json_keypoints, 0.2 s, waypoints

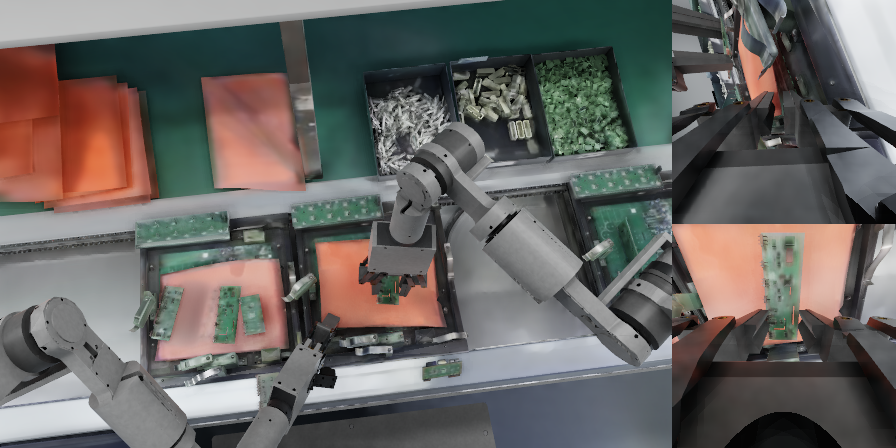R 363 -79 172, -4 3 -100, -17 -99 -3, 34. L 315 29 137, 70 -43 -57, -49 29 -82, 10. Camera 18 53 1238, 40 -5 -91, -12 -99 0
{"right": {"points": [368.0, -83.1, 291.6, 368.0, -52.4, 172.5, 358.8, -105.7, 171.1]}, "left": {"points": [231.3, 80.5, 205.8, 307.8, 33.8, 124.7, 322.6, 25.0, 149.4]}}

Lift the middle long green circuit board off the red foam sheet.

{"right": {"points": [357.6, -90.1, 347.3, 358.4, -62.0, 228.5, 350.6, -106.3, 226.5]}, "left": {"points": [231.5, 80.6, 205.3, 310.4, 32.5, 128.0, 320.3, 26.6, 144.4]}}
